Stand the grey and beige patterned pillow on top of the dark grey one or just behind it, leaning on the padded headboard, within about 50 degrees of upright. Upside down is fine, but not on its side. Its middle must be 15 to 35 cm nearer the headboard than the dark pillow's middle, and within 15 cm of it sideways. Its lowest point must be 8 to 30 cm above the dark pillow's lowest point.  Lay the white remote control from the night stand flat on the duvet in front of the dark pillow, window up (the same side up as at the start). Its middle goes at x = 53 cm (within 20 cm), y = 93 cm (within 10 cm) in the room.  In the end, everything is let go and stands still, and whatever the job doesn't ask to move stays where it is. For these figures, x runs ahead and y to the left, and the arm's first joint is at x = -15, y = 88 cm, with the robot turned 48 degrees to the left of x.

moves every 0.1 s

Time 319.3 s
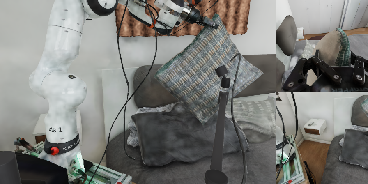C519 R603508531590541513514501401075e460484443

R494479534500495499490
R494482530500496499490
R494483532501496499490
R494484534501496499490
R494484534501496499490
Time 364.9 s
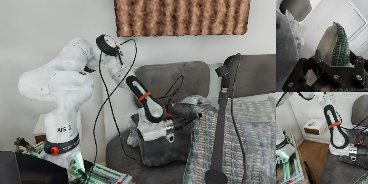C519 R584622497593489536519432429075e450536490

R507475498508507500490
R508475499508507499490
R509475499508507499490
R509474499508507500490
R510474499508508501490
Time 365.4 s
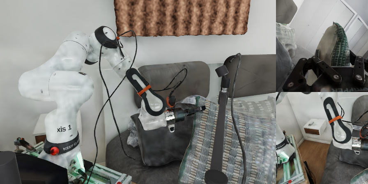C519 R588611497596486523511443418075e451527488

R510474498508508501490
R511475499508508501490
R511476499508508501490
R512476499507508501490
R512475499507508501490
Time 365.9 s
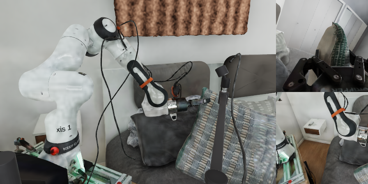C519 R595598496599487504498458409074e453517482

R513475498507508502490
R514475499507508502490
R515475499507508503490
R516476498507508503490
R517476498507507505490
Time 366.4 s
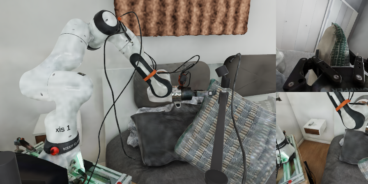C519 R602587496599492490488470405074e456510478

R518476499507506505490
R519476499506505507490
R519476499506504508490
R519477499506502508490
R519479498506501508490
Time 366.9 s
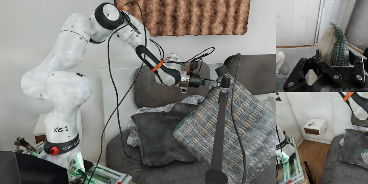C519 R612575495598509482484482403073e461503469

R515480499505500508490
R512479499505500508490
R509476499504500507490
R508475499503500507490
R505479500504500507490
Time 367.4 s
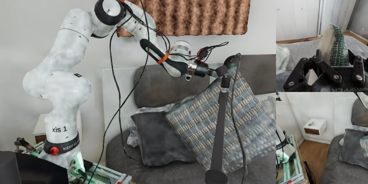C519 R617567495596524483486489402072e465498462

R504482499504500507490
R503490498501500504490
R502494498
R500496499
R500495499
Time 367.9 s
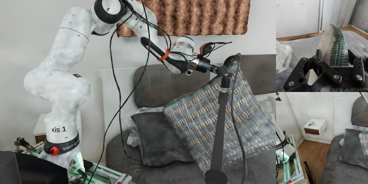C519 R618564495594531485487492401072e466496458

R501495498
R501495498
R500496499
R500497500
hold
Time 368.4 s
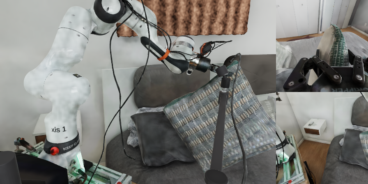C519 R618563495594531485487491401072e466495458

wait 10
R503500502501500499490
R505500503501499498490
R510500507501498497490
R513501509501497497490
R515502511502496496490
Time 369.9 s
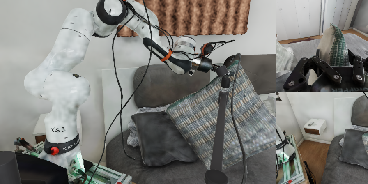C519 R621563498595527487489493401072e468498459

R514502512502495495490
R509503512501496495490
R504503512500497496490
R497504513500497497490
R494505514499496496490
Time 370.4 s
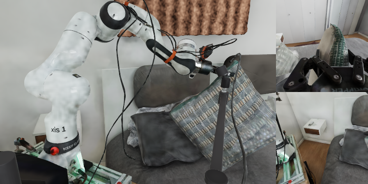C519 R623564504598521494496495400072e469502463

R491507515499496495490
R488509516498496495490
R485508516498496495490
R483506512499497495490
R481505509499497495490
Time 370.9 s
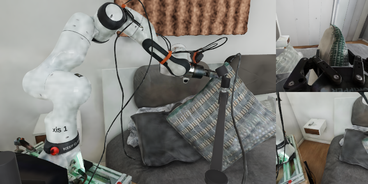C519 R616568512599513501502492400071e464503467

R478505508498496495490
R474505508498495495490
R471506507498495495490
R469508507498495495490
R469510507498495494490
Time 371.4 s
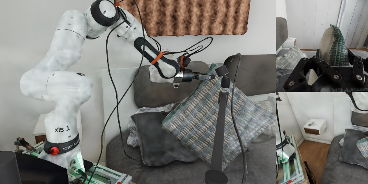C519 R601571518599503510510487401071e456499468

R470511506498495494490
R470512505497495495490
R470514503497496496490
R470515502498496496490
R470516501498496496490
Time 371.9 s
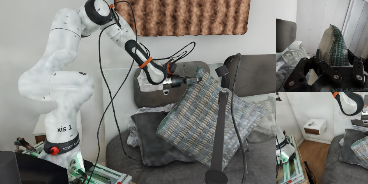C519 R585576522598494519518480404071e448497470

R470517500498495496490
R471519499498496496490
R471520498498496496490
R472522497497496496490e493505507
R472522496497496496490e494506507
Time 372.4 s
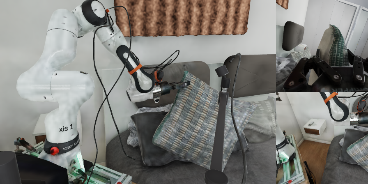C519 R571582524595486528524474406071e442498472

R474523494498496496490
R474523494498496496490
R474524494498496496490
R474523493498496496490
R475523493498496496490
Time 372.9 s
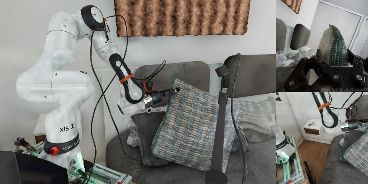C519 R555592523590478538530467411070e436504478

R476523493498496495490
R477524493498497495490
R477524493498497495490
R478524493497496496490
R479524492497496496490
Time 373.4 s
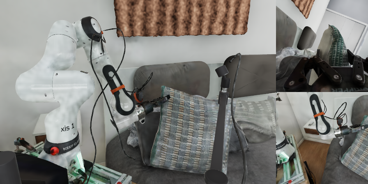C519 R541604522583472548534459416070e431515486

R480524493497497495490
R482523495497497495490
R490514496498498497490
R495510496498499498490
R495510496498500499490
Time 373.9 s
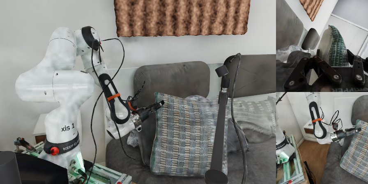C519 R534612522579469554536452420070e427525490

R493514496497499498490
R497508495
R499506495499500499490
R499505496
R497507496499500498490
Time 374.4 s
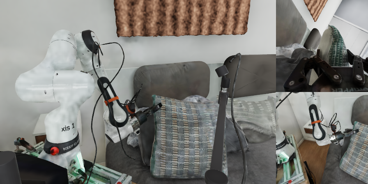C519 R530616522577469556537449422070e426529491

R498507495
R498507495499500498490
R498506495499499499490
R499504496
R501502496
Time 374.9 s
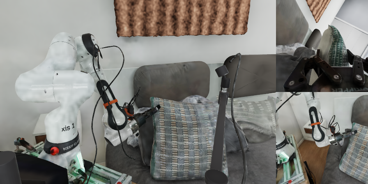C519 R528618522575468558537447423069e425532492

R503501496
R503501496
R503501496
R502501496
R501501497
R501500499
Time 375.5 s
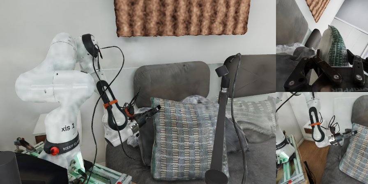C519 R529619521575468558537448423069e425533492

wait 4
R498499502499500500490
R496499504499499500490
R495500508498498499490
R495500511
R496503511498498499490
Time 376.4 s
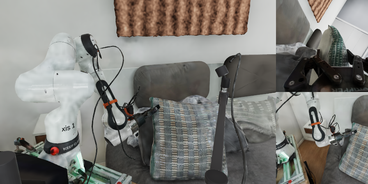C519 R528619523575469559537446425069e424533492

R496506509
R494508506498498498490
R494509505
R495506503
R496505502500500499490
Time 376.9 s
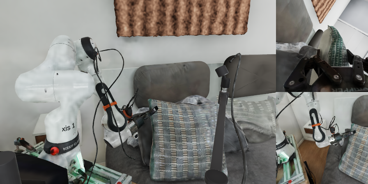C519 R525623526573469561537443427069e423537493

R496505502499499499490
R495506502
R495505501500499499490
R496505502500499499490
R497503502
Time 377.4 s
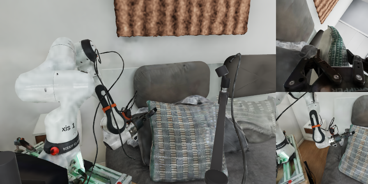C519 R524626526571469563537441428069e422539493

R498501501
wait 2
R497501500
R495503500500500499490
R494505500
R494506500499499498490
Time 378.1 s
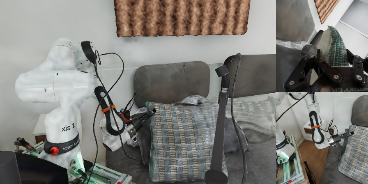C519 R522627526571468563537441429069e422541494

R495505500
R495504500500498499490
R497502500500499499520
R498501501500499499520
R499500502500500500520
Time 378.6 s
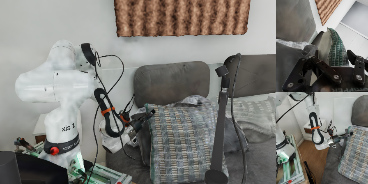C519 R521628525569468564537440429076e422543494

R499501500500500500512
hold
hold
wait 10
R500501500499503501500
R500502499498506502500
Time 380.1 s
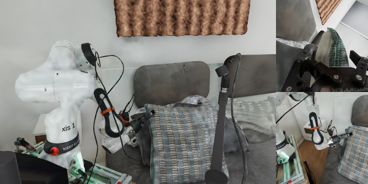C519 R521629525570468564536439430089e422543494

R499501499498509503500
R499501499498508503500
R499502498498508503500
R500502497498508502500
R499502498498508502500
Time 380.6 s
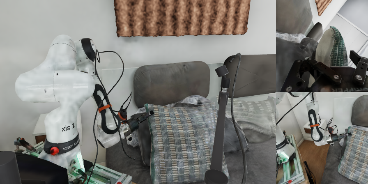C519 R520630525580474555529437428089e422536493

R499502499498508503500
R499502499498508503500
R499501499498508503500
R499503498498508503500
R499503498498508502500
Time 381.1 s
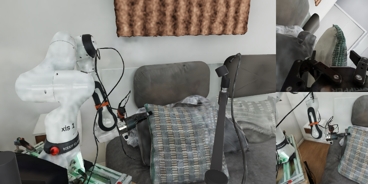C519 R520632524588480543521435427089e423531492

R499502499498508502500
R499503499498508503500
R499501499499505502500
hold
hold
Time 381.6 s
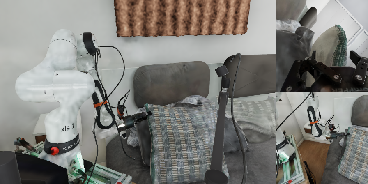C519 R519632524592483537517434427089e424528491

hold
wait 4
R505499502499500502500
R510498504499499503500
R510498504
R509499502499499502500
